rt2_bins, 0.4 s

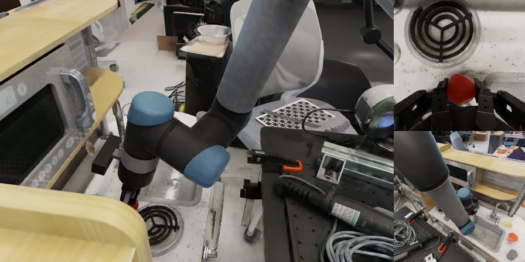R 638 -55 29, 29 2 -96, 8 -100 0, 37. Camera 394 322 558, 17 -78 -60, -98 -21 0

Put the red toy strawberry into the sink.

0 115 121 140 128 128 128 254
